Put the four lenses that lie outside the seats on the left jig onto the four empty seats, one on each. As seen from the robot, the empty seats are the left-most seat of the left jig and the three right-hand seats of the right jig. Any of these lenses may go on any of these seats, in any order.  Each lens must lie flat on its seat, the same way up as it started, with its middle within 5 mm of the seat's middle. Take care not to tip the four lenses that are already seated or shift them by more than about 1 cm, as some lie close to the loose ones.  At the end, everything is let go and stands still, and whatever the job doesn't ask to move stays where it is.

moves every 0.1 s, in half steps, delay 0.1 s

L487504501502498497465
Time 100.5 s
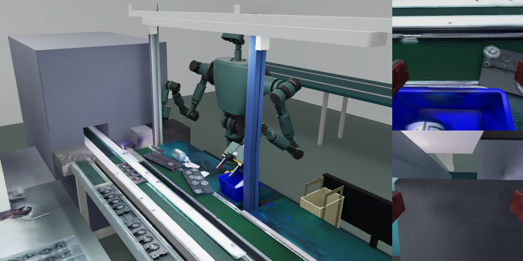C520 R437696794477596484441500581086e483684840 L534689612434561456444499583086e633688672

R496498502 L474508502506496495466
R496496502 L456510501513490487480
R498498503 L440512503519486479495
R498498503 L428508502524484475500
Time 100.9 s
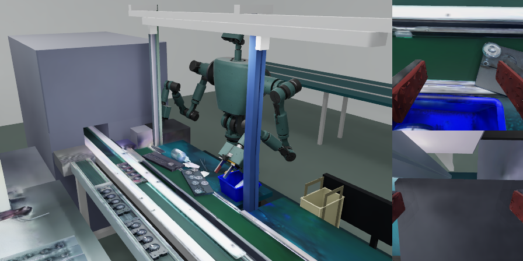C520 R437696794477596484441500581086e483684840 L528692612443570458440499580055e619688668

R496498502 L427512504526480472500
L425512504525482471500
L426516505525484471500
L433524505522486479500
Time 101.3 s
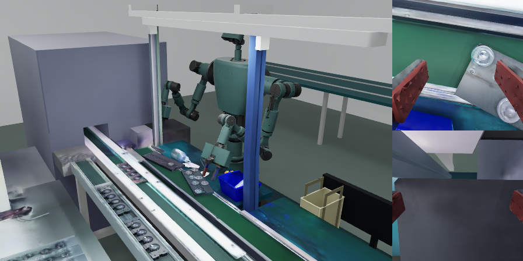C520 R437696794477596484441500581086e483684840 L514697612466588466429500571053e589683660

L442534504516488484500
L466540504508494491500
L488544504
L497534505
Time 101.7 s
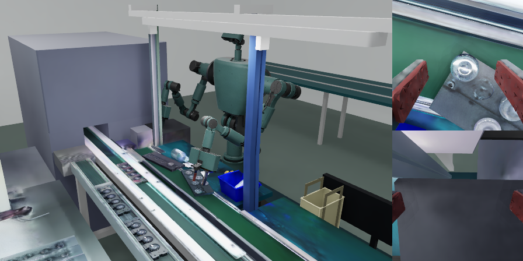C520 R437696794477596484441500581086e483684840 L505704612478594473425501566053e576677659

L497522505
L495510504
L497504505
L497500505
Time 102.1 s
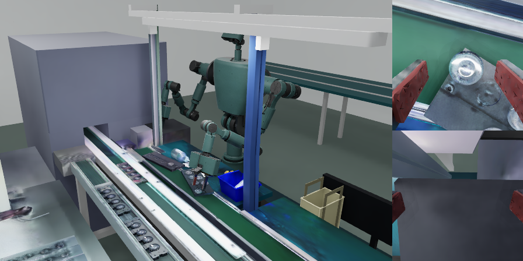C520 R437696794477596484441500581086e483684840 L505708612478594474425501566053e577678659

L497500505
L494500505
L495500504
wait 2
L493512503
L489522505
L495526504
L499526502
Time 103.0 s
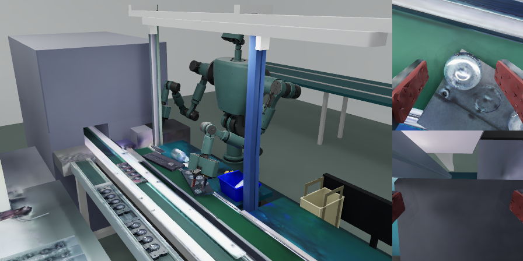C520 R437696794477596484441500581086e483684840 L504711613478594474424501565053e578678660

L500518500
L500510500
L500506500500500500473
L500502500500500500473
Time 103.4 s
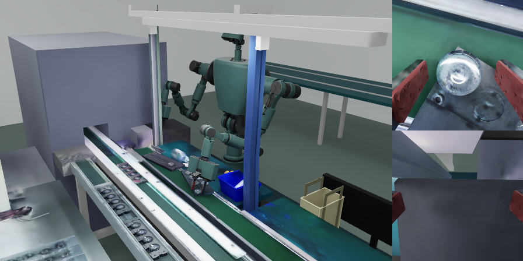C520 R437696794477596484441500581086e483684840 L504715613478594474425500566046e579679661

L500500500500500500487
L500500500500500500491
L501500503500500500491
L500500500500500500491
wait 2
L500486500
L500472500
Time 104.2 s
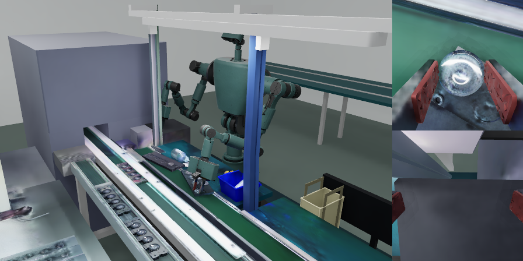C520 R437696794477596484441500581086e483684840 L504714613478594474424500565035e579679661

L501462503499486502490
L502456504499474502490
L508466513502466501490
L513478521502460501490
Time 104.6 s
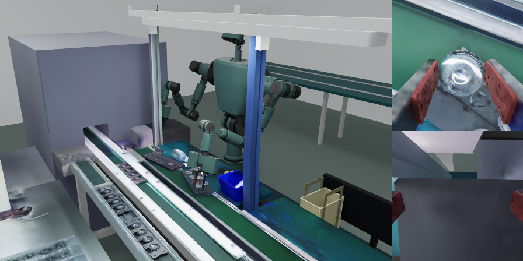C520 R437696794477596484441500581086e483684840 L505707614482594471416500554035e575677663

L509498526500470500490
L506514526500480500490
L504520519500490500490
L497520512
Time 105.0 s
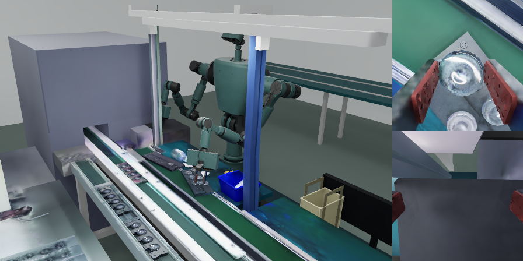C520 R437696794477596484441500581086e483684840 L507707618487594468407500536035e572677669

L498512506
hold
hold
hold
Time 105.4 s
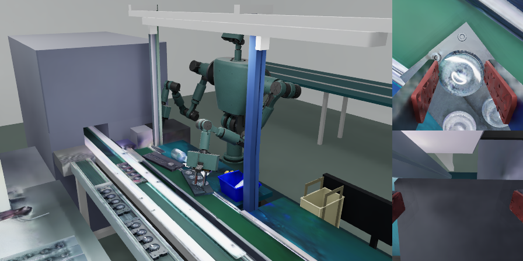C520 R437696794477596484441500581086e483684840 L507709620488594468406500535035e573677671

L495510504
L490520510
L492524512
L495524511
L496516509
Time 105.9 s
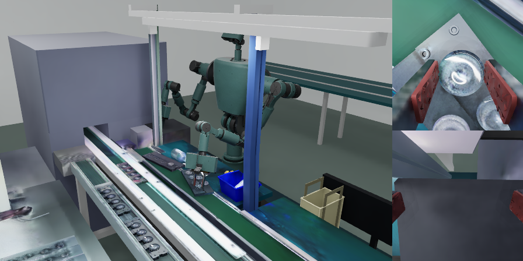C520 R437696794477596484441500581086e483684840 L505713622487594468406500535035e574678672

L498510506
L499504502501500498517
L500502500501500498517
L500500500500500500508
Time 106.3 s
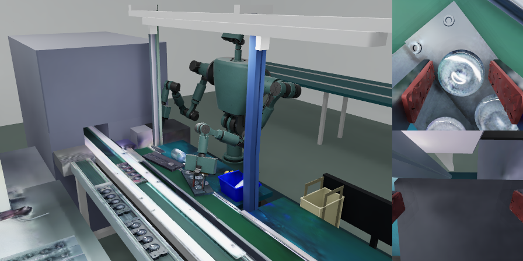C520 R437696794477596484441500581086e483684840 L504715623488594468406500535047e574678673

hold
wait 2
L500484500
L500468500
L501466503499516502500
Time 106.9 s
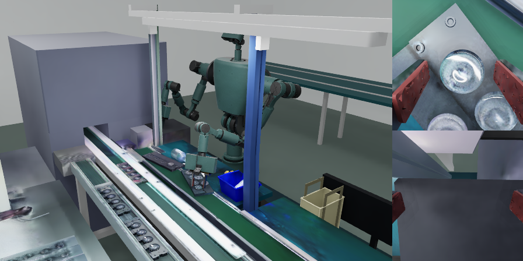C520 R437696794477596484441500581086e483684840 L505713623488594468406500535051e574678672

L503466507498532503500
L507474512498542503500
L511484512498548503500
L510490517498550503500
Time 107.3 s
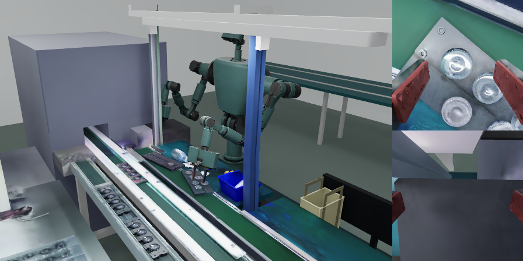C520 R437696794477596484441500581086e483684840 L505706625478593471419499559051e577679670

L512494518498552503500
L514496519498550503500
L514500519498550503500
L514502519498552503500
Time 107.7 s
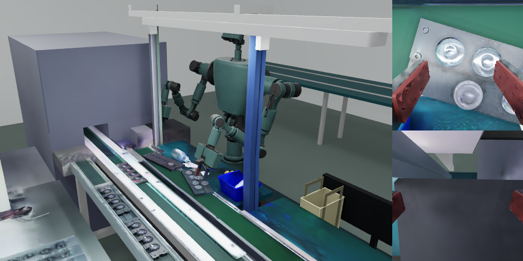C520 R437696794477596484441500581086e483684840 L507704629466592481448499585051e586683664

L515502520498550503500
L515502520498548503500
L515506520499546502500
L512512518499536502500
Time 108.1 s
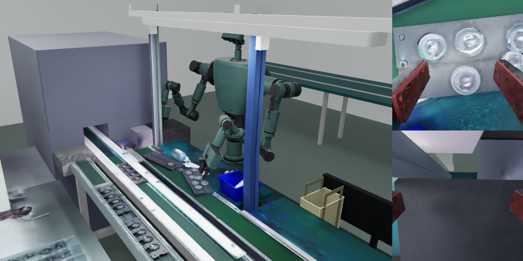C520 R437696794477596484441500581086e483684840 L510705634459591494485499599051e594685657

L511518515499526502500
L507522507500514500500
L502526501
L500514500
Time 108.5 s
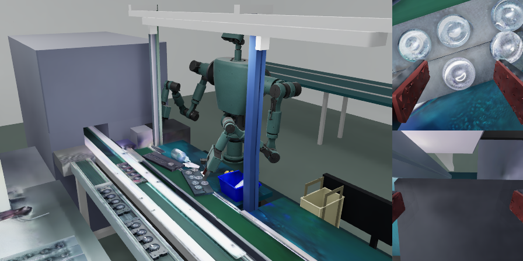C520 R437696794477596484441500581086e483684840 L512708636457590501501500600051e600685654

L502504501
hold
hold
L499510497
L502520494
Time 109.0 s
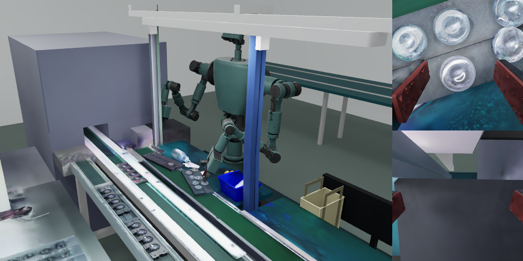C520 R437696794477596484441500581086e483684840 L512710637457590501501499600051e601686655

L502522497
L501522498
L500516500
L500510500
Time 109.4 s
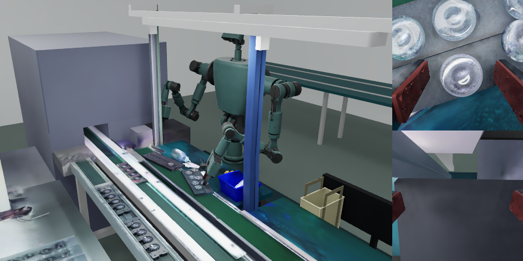C520 R437696794477596484441500581086e483684840 L512714636457590501501499600051e603686655

L500504500497500501475
L500502500497500501475
L500502500500500500488
L500500500500500500491
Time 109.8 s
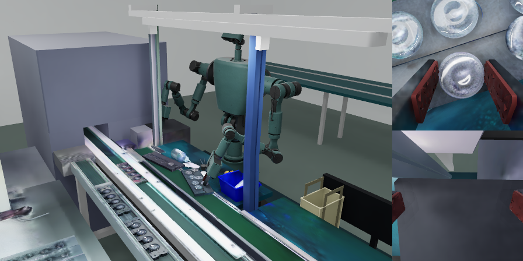C520 R437696794477596484441500581086e483684840 L512716636457590500501500600035e604686656

L500500500500500500491
L502500501500500500491
L500484500
L500470500
L487450515
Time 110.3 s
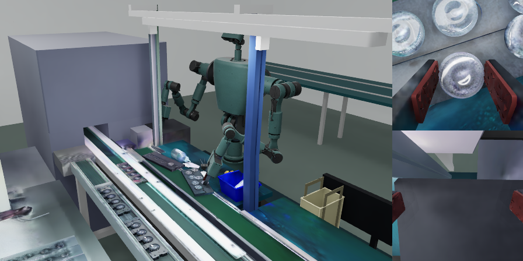C520 R437696794477596484441500581086e483684840 L513714635458591500501501600035e602686655

L475434534
L452452564
L433476587
L427488596
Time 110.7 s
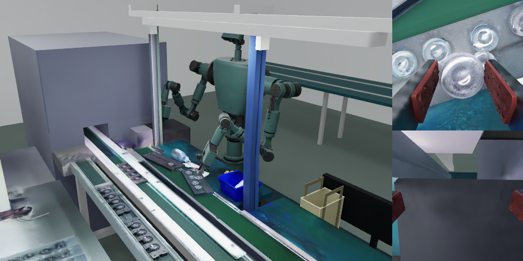C520 R437696794477596484441500581086e483684840 L505704645458591499501501600035e592684658

L426496595
L426498597
L426496597
L427498596
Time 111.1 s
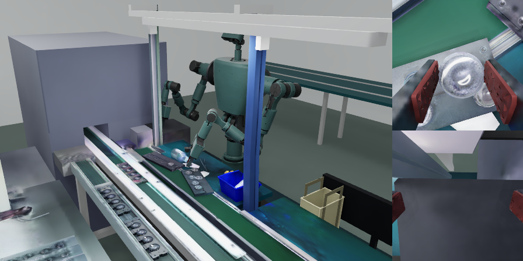C520 R437696794477596484441500581086e483684840 L489704667458591500501501600035e579681668

L428498598
L429500594
L431502584
L443510563
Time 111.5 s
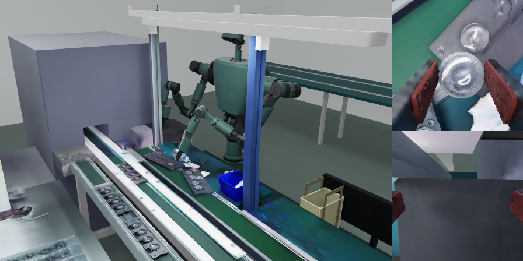C520 R437696794477596484441500581086e483684840 L474704687458591500501501600035e568675678

L451514544
L464514524
L476512510
L489508502
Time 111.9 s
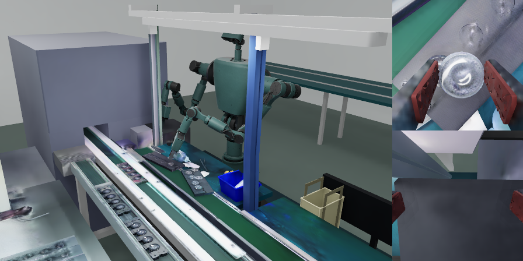C520 R437696794477596484441500581086e483684840 L465708695458591500501501600035e562670683

hold
hold
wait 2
L487504505
L472506510
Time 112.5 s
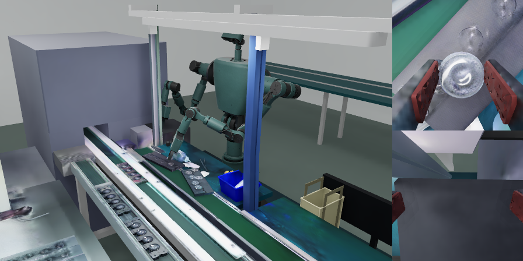C520 R437696794477596484441500581086e483684840 L463708695458591500501501600035e561669683

L467512509
L466518511503500499490
L474520509
L482520505
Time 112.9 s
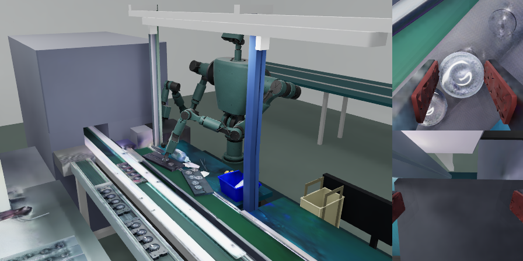C520 R437696794477596484441500581086e483684840 L456712697458591500501500600035e557665684

L491514503
L494508501
L497504501500500500517
L500502500500500500517
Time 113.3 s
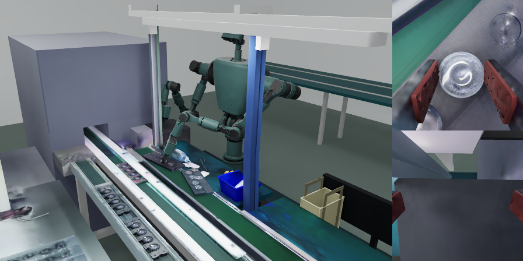C520 R437696794477596484441500581086e483684840 L454714698458591500501500600039e555663684

L500500500500500500508
hold
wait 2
L500484500
L500468500
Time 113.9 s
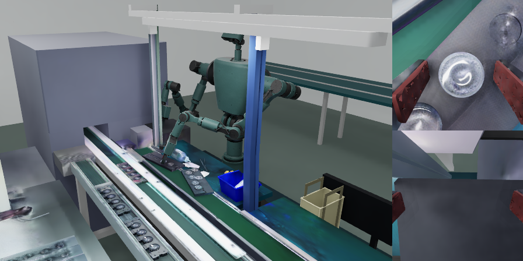C520 R437696794477596484441500581086e483684840 L454714698458591500501500600051e555664684

L523452477499498502500
L548442455499496502500
L571464432499492504500
L590494414499492504500
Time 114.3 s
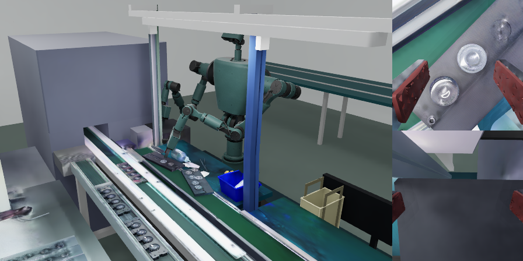C520 R437696794477596484441500581086e483684840 L461702692456590500499500600051e559667682

L597502411499490504500
L597506411499490504500
L595504410499490504500
L596504408499488504500
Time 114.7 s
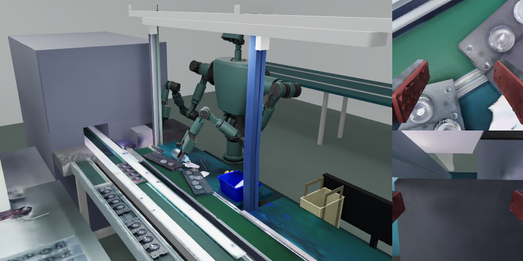C520 R437696794477596484441500581086e483684840 L481702673452588496492500600051e576679675

L593508413499490502500
L588510417499492502500
L570522434
L552534453500496500500
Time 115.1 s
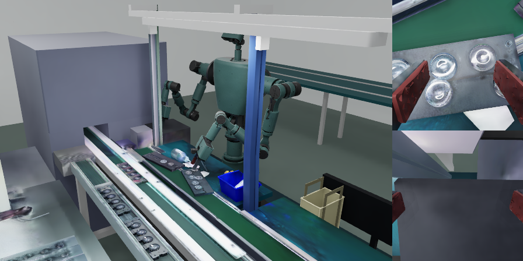C520 R437696794477596484441500581086e483684840 L500703654451587492485500599051e591686669

L527534475
L508530496
L502516501
L502504501
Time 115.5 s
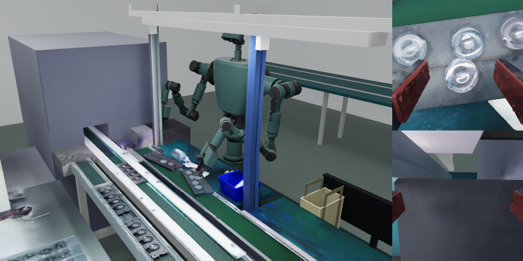C520 R437696794477596484441500581086e483684840 L505709650451587491483500599051e600688667

hold
hold
L498512499
L497520498
L501522498
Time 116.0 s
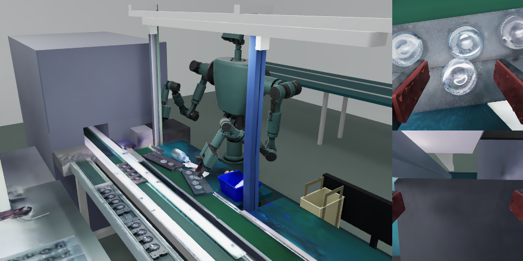C520 R437696794477596484441500581086e483684840 L504711650451587492483500599051e601688667

L501522498
L500516500
L500510500
L500504500499502502474
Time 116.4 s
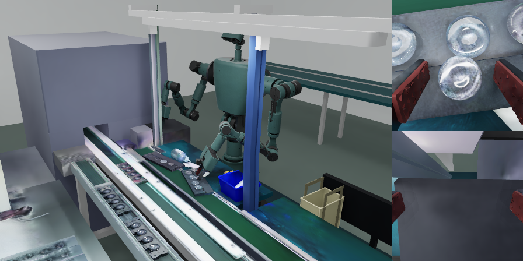C520 R437696794477596484441500581086e483684840 L504715650451587492483500599051e602688668

L502502501499502502474
L502502501500500500488
L500500500501500498492
L500500500500500500492
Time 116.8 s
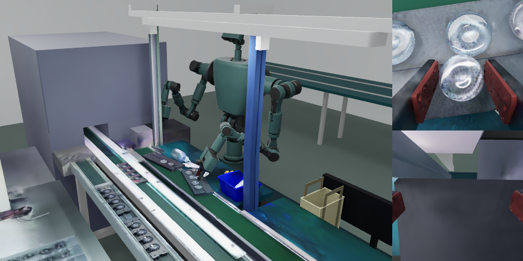C520 R437696794477596484441500581086e483684840 L504715650450586492484500599035e603689668

L500500500500500500492
hold
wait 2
L504488501
L510476500
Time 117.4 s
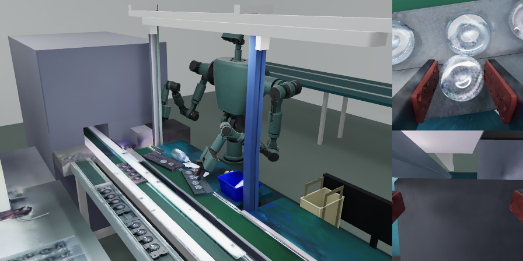C520 R437696794477596484441500581086e483684840 L505715650451587492484500599035e603688667

L495454511500502500490
L478432526500504500490
L448448554499508502490
L424472579501510503490
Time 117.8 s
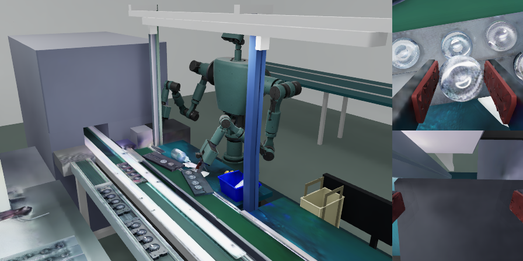C520 R437696794477596484441500581086e483684840 L502705654451587493486501599035e596687668

L419486587502512501490
L419494587500514500490
L419496590500514500490
L419496587500512500490
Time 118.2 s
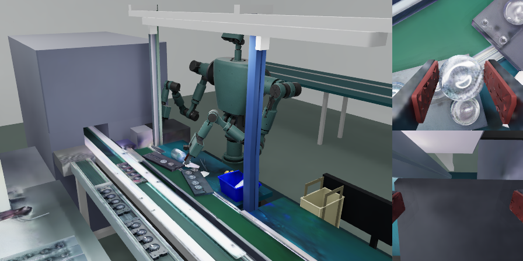C520 R437696794477596484441500581086e483684840 L485704673451587498496500600035e581682674

L419500587500512500490
L419496590500514500490
L424500583500512500490
L424500576502508501490
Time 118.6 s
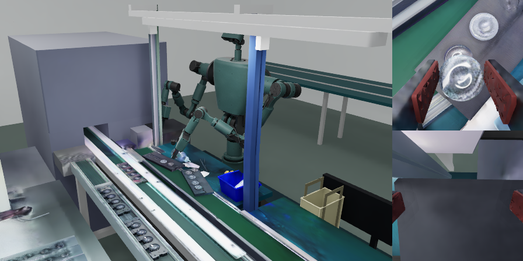C520 R437696794477596484441500581086e483684840 L468704691451587502505501600035e568675681

L439512558500506500490
L449514543
L464514524
L476512510
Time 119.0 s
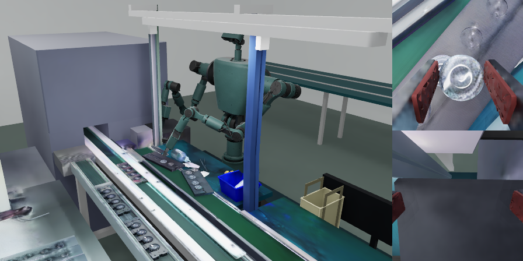C520 R437696794477596484441500581086e483684840 L456707703451587504509500600035e559667685

L488506504
hold
hold
hold
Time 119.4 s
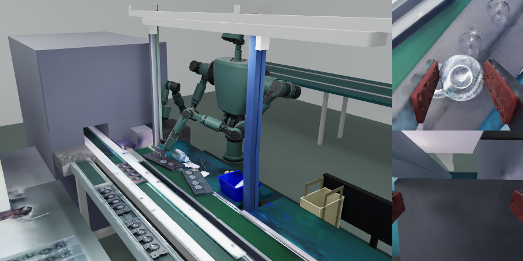C520 R437696794477596484441500581086e483684840 L453708704451587504509500600035e557665686

hold
L491502503
L480504508500502500490
L473508511
L469512513
L473514511
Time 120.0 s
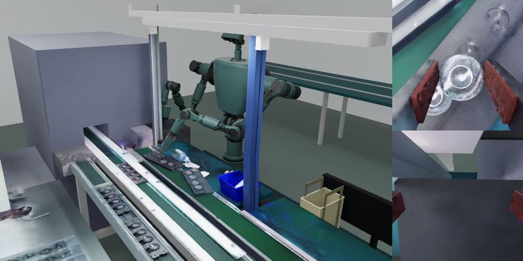C520 R437696794477596484441500581086e483684840 L449710706451587504510501600035e555662686

L480516508
L487516505
L491514503
L493508503
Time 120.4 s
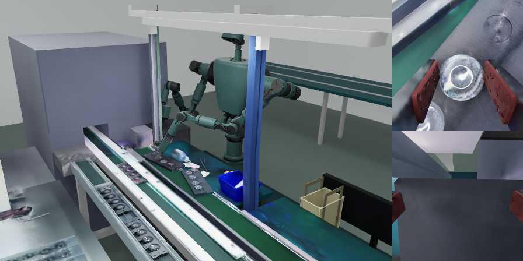C520 R437696794477596484441500581086e483684840 L445713707451587505510500600035e552659687

L496504502
L499502502500500500518
L500502500500500500518
L500500500500500500508
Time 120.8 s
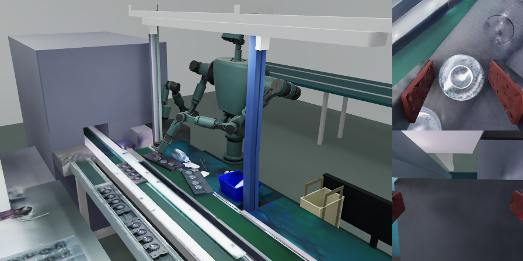C520 R437696794477596484441500581086e483684840 L444714708451587505510500600047e551658687

hold
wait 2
L500486500
L500470500
L522452486501498503500
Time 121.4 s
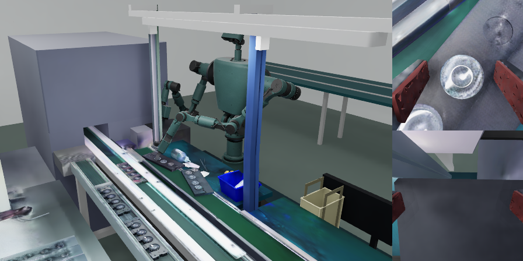C520 R437696794477596484441500581086e483684840 L444712707451587504510500600052e552659687

L545440470499496504500
L576466453501494506500
L601496438500492507500
L606500434500490510500
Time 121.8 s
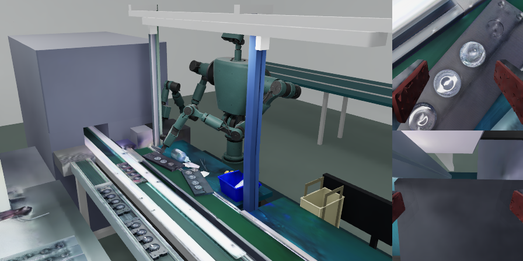C520 R437696794477596484441500581086e483684840 L455701700446584504506500600052e561668685

L611512433500490507500
L609508432500490507500
L608508434500490510500e612550496
L600508435500490510500e610540502
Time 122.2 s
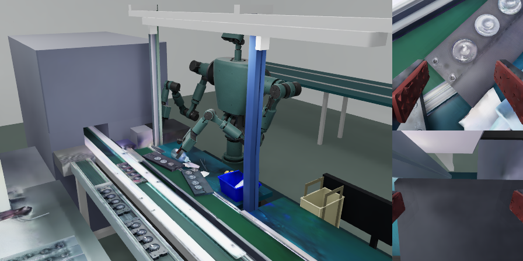C520 R437696794477596484441500581086e483684840 L478701685440580499499500600052e583683680

L599514440501490506500
L575524454499494504500
L553538468
L527534485
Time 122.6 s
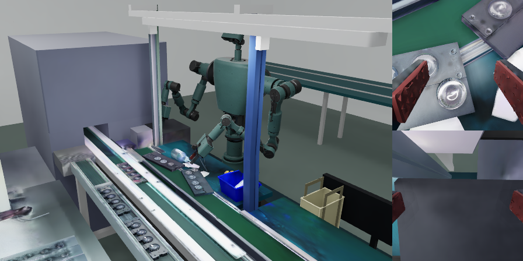C520 R437696794477596484441500581086e483684840 L496705674436576495493500600052e603689679

L508530496e523502513
L500514500e509500516
hold
hold
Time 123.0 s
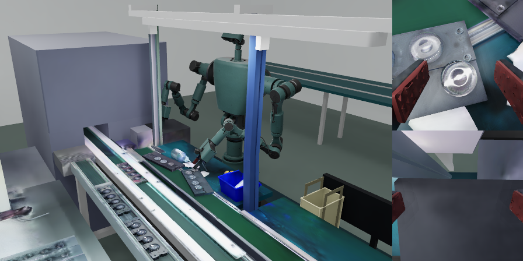C520 R437696794477596484441500581086e483684840 L499710673436577495493500600052e609690680

hold
L497510498
L495518494
L498520496
L498520499
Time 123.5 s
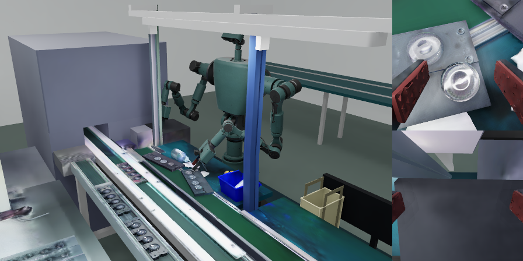C520 R437696794477596484441500581086e483684840 L497712672436577495493500600052e609690680

L498514499
L500510500
L502506501500498500474
L500502500500498500474
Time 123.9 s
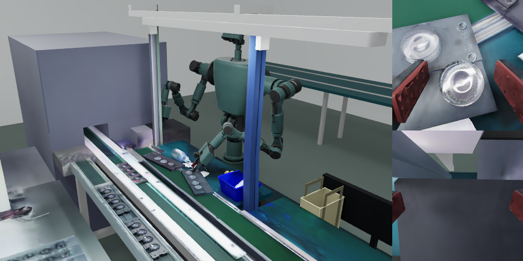C520 R437696794477596484441500581086e483684840 L497714672436577495493500600045e610690679

L500500500500500500488
L500500500500500500491
L500500500500500500491
L500500500500500500491
